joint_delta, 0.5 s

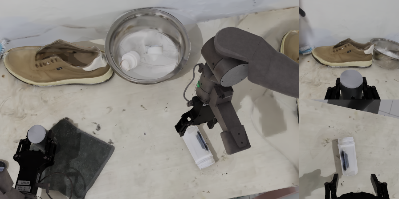R joints 90 35 -103 -91 5 -50 74, 355 -93 96, -23 14 -96, -18 97 19, 69. L joints 49 29 -10 -126 -37 -2 -5, 375 273 119, 96 -24 -15, -21 -96 19, 43. Camera 107 51 1053, 33 -4 -94, -13 -99 0

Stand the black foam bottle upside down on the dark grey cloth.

R538494417464454460433501 L492496526541589428505457
